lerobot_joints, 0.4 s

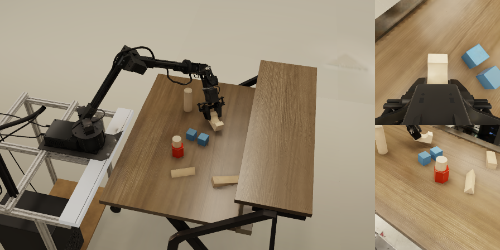R joints 37 39 -14 -33 72 96, 385 176 46, 31 -46 -84, -75 -65 8, 29. Camera 548 -877 1057, -17 69 -70, 97 23 0
{"j1.pos": 37.2, "j2.pos": 38.7, "j3.pos": -14.0, "j4.pos": -33.1, "j5.pos": 71.8, "j6.pos": 95.9, "grip.pos": 58}

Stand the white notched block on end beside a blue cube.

{"j1.pos": 32.3, "j2.pos": 31.1, "j3.pos": -10.8, "j4.pos": -16.5, "j5.pos": 73.5, "j6.pos": 77.7, "grip.pos": 34}
